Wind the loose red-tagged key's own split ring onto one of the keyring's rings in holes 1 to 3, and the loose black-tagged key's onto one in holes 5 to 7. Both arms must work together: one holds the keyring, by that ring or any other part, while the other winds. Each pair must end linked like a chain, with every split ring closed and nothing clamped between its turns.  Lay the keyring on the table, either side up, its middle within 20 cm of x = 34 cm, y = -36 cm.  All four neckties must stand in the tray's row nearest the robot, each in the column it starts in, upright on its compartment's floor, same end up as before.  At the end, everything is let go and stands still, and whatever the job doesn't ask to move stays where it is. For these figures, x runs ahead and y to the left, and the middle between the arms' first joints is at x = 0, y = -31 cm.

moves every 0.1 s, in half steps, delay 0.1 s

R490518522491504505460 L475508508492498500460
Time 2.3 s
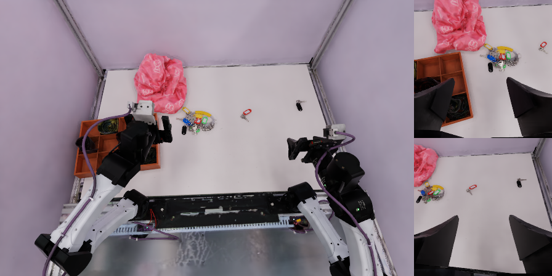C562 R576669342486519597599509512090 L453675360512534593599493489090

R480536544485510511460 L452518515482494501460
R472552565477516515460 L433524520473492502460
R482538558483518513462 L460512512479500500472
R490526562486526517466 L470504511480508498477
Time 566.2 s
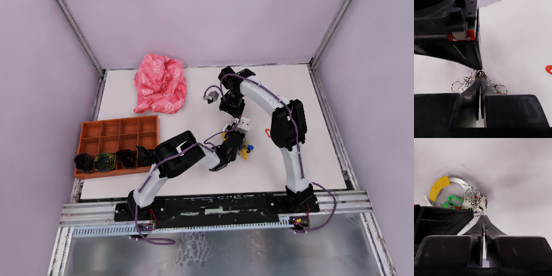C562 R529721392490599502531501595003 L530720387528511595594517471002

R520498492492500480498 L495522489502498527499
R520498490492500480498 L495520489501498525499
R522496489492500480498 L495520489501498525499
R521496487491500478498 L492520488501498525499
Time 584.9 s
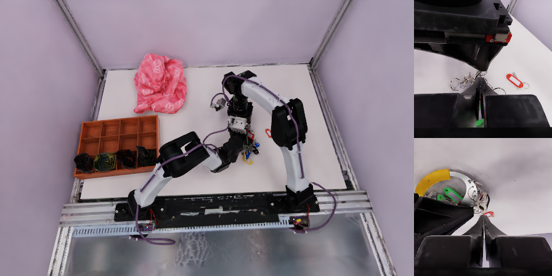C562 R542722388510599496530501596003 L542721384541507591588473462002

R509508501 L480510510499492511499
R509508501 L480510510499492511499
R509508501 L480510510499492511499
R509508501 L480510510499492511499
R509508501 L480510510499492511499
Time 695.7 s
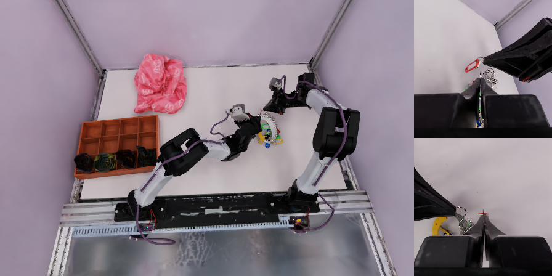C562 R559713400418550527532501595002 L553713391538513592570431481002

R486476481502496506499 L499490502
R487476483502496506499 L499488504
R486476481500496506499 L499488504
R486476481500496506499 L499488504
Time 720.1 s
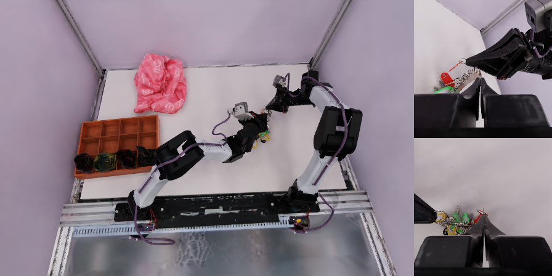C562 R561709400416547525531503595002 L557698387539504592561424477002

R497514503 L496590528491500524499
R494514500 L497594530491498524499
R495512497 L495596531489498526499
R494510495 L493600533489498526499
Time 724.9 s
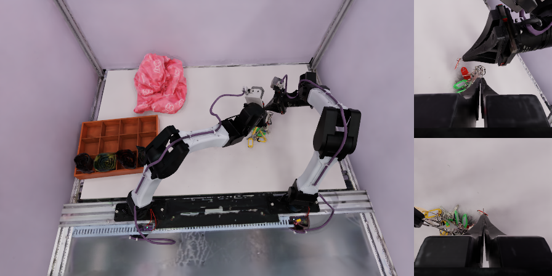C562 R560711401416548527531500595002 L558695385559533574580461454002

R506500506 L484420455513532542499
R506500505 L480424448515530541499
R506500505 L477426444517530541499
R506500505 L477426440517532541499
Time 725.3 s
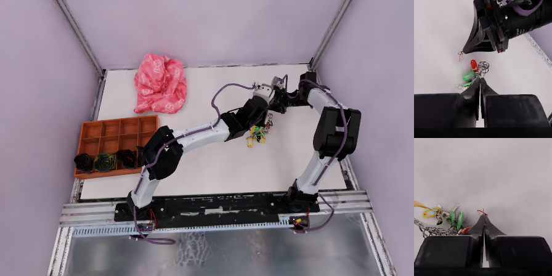C562 R561711401417548527531499595002 L555693381559545567580481443002

R504500505 L483426432517534541499
R503500503 L487432431516532531499
L486438433513530521499
L487442450511522509499
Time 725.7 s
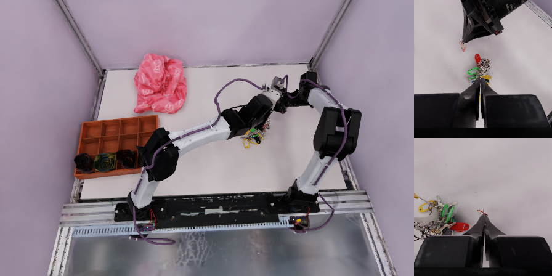C562 R561711402417548528531498595002 L553692374558556560573499431002

L487446458509518501499
L490450459507516496499
R499504498 L490456459505514496499
R499502498 L496456466506512494499
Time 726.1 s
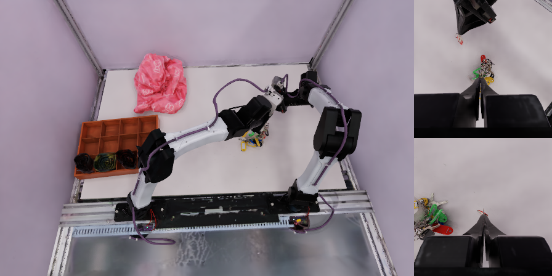C562 R561711402417548528531497595002 L550692371559558556568501427002

R499502496 L498456467506512494499
R499504496 L498458465506512494499
R499504496 L497460463506514492499
R499504498 L497458463506514492499
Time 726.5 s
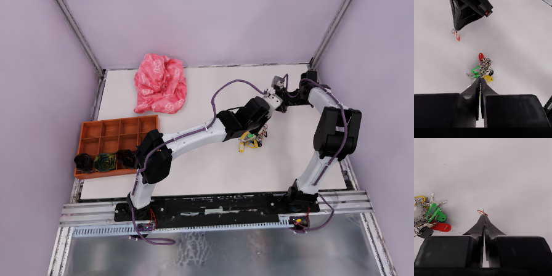C562 R561710402417549528531497595002 L549693369560559553565502424002

R499504498 L501456468506512492499
R499504498 L508450477507508489499
L509448481509506489499
L507448481509504489499
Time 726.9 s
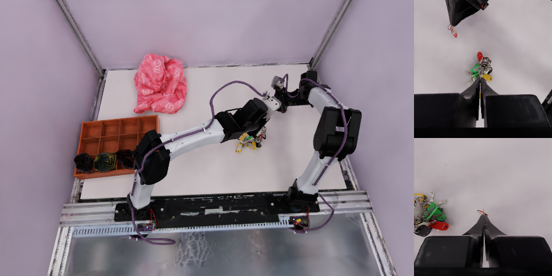C562 R561711402417549528531498595002 L549694367561560551563501423002

L507448481509504489499
L507448481509504489499
L507450483507504489499
L508458491507502489499
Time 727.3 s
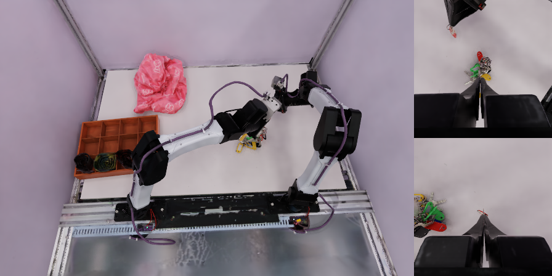C562 R561711402417549528531498595002 L549691365563559551562501421002

L506474500504502493499
L506492505
L504504505
L501508504
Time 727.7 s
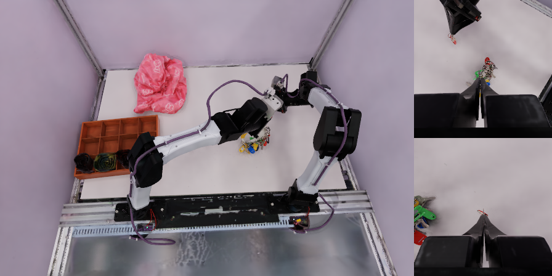C562 R561711402417549528531498595002 L549686365566555552561501421002

L501508504
L501508504
L501508504
L501508504
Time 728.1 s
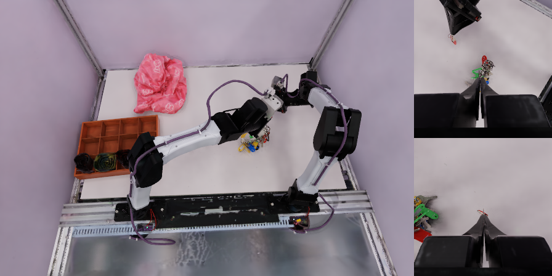C562 R561711402417549528531498595002 L549686365566555552561501421002

L501508504
L501508504
L501508504
L501508504
L501510504
L499512504
L500518506
L500524506501498502499
L500530506
L496538507
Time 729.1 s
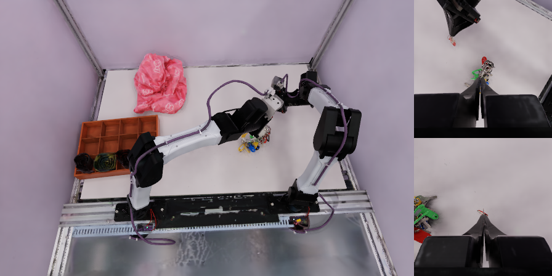C562 R561711402417549528531498595002 L550686365567554552561501421002

L495544510499496504499
L493550511497496505499
L491546519497492503499
L491542526494488500499
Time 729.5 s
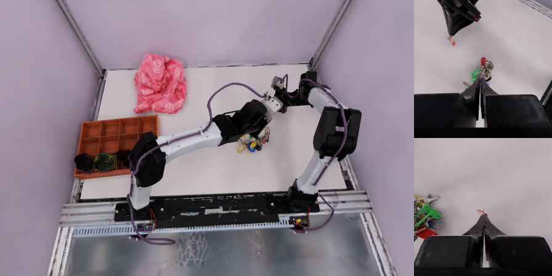C562 R561711402417549528531498595002 L550690366566554552561501421002

L491536532491484499499
L490536535489482497499
L490538535486480496499
L490536535484478495499
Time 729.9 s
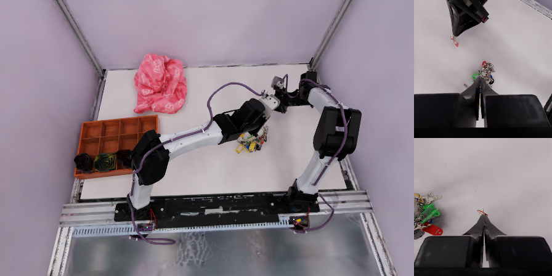C562 R561711402417549528531498595002 L550693370565553554565498424002

L490532536486476494499
L492528536488474493499
L494526535490474495499
L494524535494472494499
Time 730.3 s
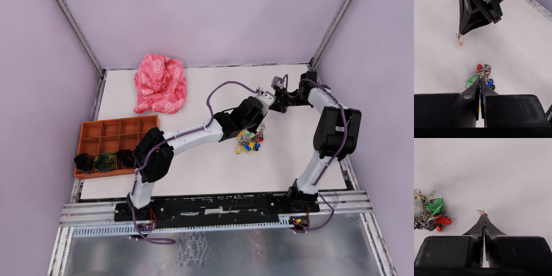C562 R561711402417549528531498595002 L550696375563553557571492430002

L492518530495476497499
L492518530497476497499
L490516528497476497499
L490518530497476497499
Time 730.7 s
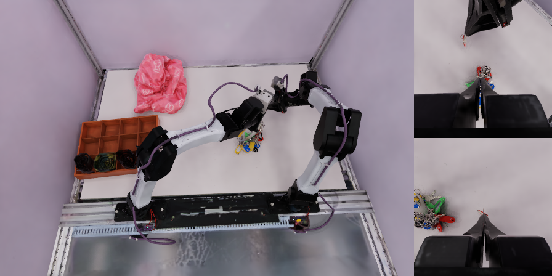C562 R561711402417549528531498595002 L550698378560552561575490435002

L490518530496476499499
L490518530496476499499
L488518529496476499499
L487518525498478499499
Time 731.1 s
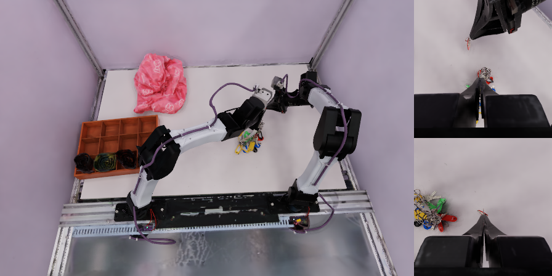C562 R561711402417549528531498595002 L551699381557551565579488440002

L487516519498482501499
L488514516496484501499
L487514512497488503499
L488514510497488503499
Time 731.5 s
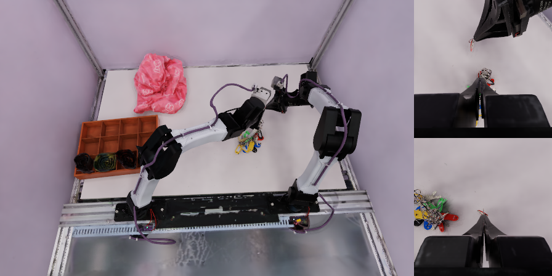C562 R561711402417549528531498595002 L550699382555550567581487443002

L488512510497490503499
L488512510497490503499
L490512507497490503499
L491510505497494503499
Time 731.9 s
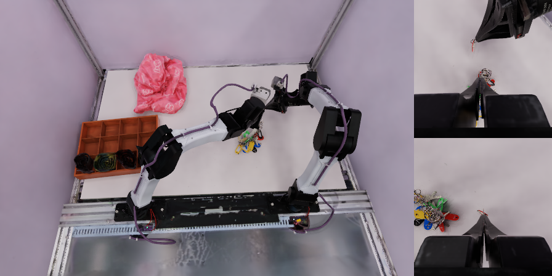C562 R561711402417549528531498595002 L550700383553550568583487445002

L492510500497496503499
L493508498
L495508497
L496506495
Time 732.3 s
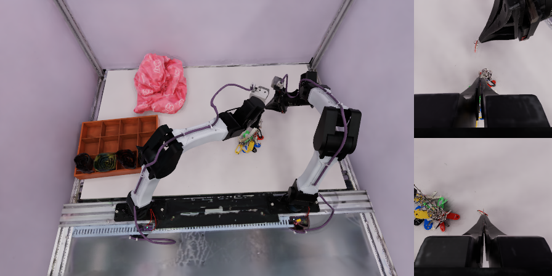C562 R561711402417549528531498595002 L549700384551550569584487447002

L498506494
L499506496
L499504496
L499504496
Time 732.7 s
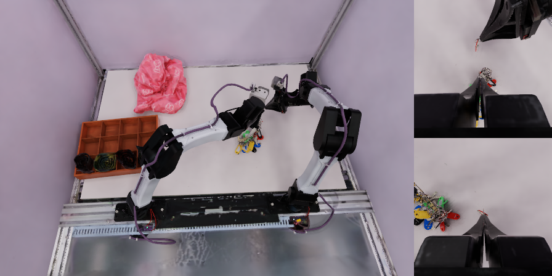C562 R561711402417549528531498595002 L549701384551551569584487447002

L499502498
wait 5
L500502500502500501499
L501504504503498503499
L500508508506496505499
L500510513507492504499
L500514519512490505499
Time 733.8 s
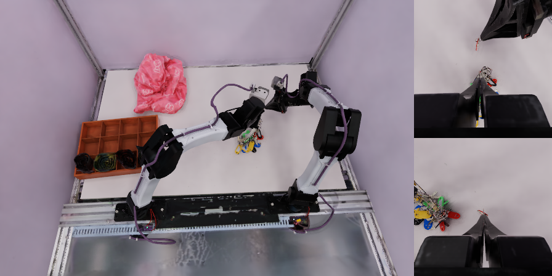C562 R561711402417549528531498595002 L548702384550552570585488448002

L499514523516488505499
L502512527519486507499
L502512529521484506499
L504512528523484508499
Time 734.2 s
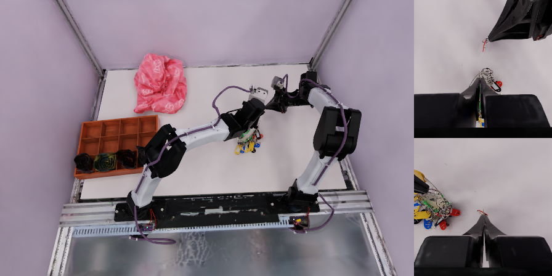C562 R561711402417549528531498595002 L547705388543550575588494453002

L508508527525484507499
L511506522526486503499
L516504518529486498499
L517502516529486491499
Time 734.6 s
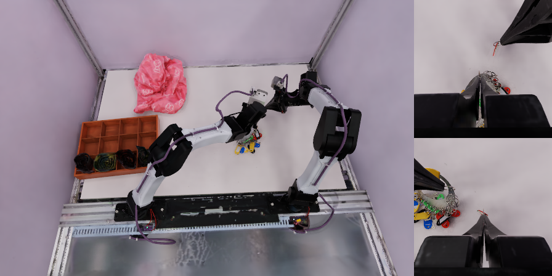C562 R561711402417549528531498595002 L546708392536546581591501459002

L515508516529486491499
L510512514527486492499
L510512512525486492499
L509510508522488491499
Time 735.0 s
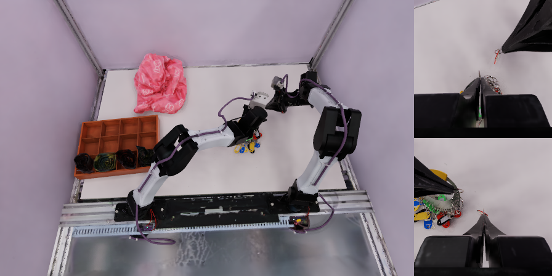C562 R561711402417549528531498595002 L548711395533536587593502464002

L508508506522490491499
L507508504522490491499
L507510504521490494499
L506506500517492495499
